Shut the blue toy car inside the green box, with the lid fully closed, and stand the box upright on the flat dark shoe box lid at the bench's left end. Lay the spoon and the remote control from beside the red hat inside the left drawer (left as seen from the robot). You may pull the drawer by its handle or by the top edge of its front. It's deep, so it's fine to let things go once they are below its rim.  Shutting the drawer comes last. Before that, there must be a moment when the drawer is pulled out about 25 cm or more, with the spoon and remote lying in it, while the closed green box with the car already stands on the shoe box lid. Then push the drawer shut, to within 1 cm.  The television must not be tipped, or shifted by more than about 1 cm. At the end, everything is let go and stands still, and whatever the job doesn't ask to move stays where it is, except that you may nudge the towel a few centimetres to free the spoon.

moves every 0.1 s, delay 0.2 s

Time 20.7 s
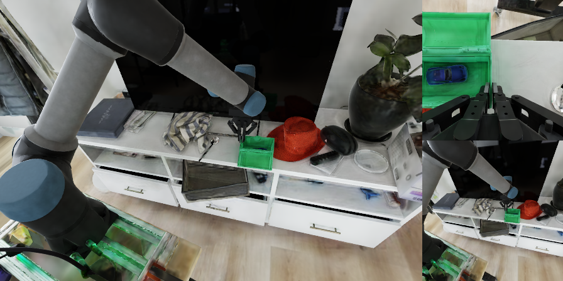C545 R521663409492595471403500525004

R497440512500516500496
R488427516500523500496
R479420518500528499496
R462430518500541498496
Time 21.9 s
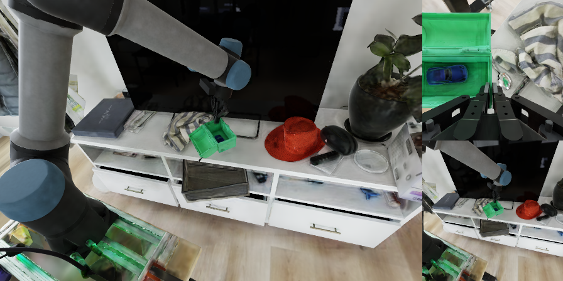C545 R492638416474596488467503594004

R400491509500576496496
R400492507501576496496
R400493505501576496496
R399496500501575495496
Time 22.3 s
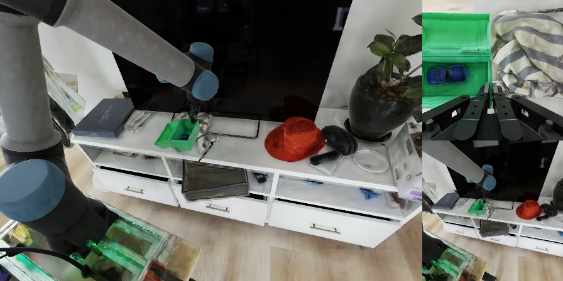C545 R468637418476597504530504595004

R398499495501575495496
R393504484500570496496
R388509475500565497496
R385514463499561498496
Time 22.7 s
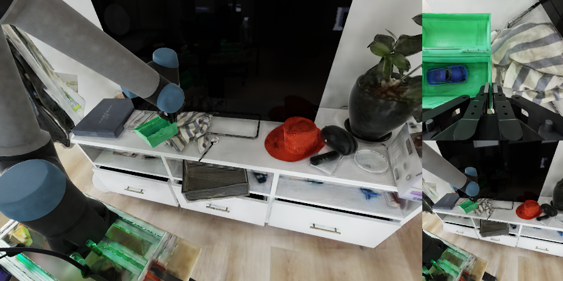C545 R446637418485598515577502564004

R384518455499557498496
R387521449499553499496
R392522447499550499496
R410529452500541499496
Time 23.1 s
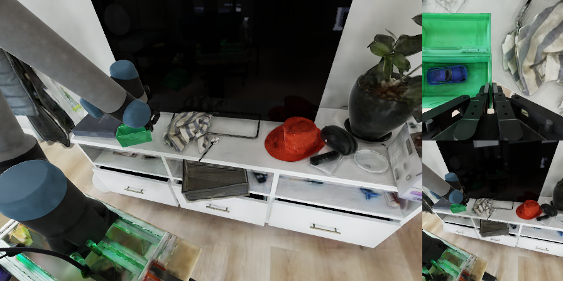C545 R420641411495598518598501519004

R427536458500533499496
R450539469500522499496
R468539478500514499496
R482528487500507499496
